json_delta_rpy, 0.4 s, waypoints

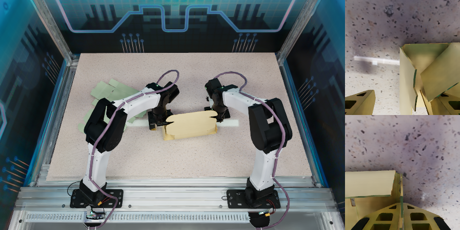R 345 -180 15, 9 2 -100, 16 -99 0, 0. L 302 56 33, -5 -5 -100, 16 -99 4, 55. Camera -167 7 946, 50 0 -86, 0 -100 0

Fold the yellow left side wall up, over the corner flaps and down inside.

{"right": {"position": {"x": -0.1, "y": 0.3, "z": 0.0}, "rotation": {"roll": 0.1, "pitch": 0.0, "yaw": -0.2}}, "left": {"position": {"x": 2.0, "y": -16.0, "z": 4.0}, "rotation": {"roll": -3.1, "pitch": -0.6, "yaw": -0.4}, "grip": 0.60}}
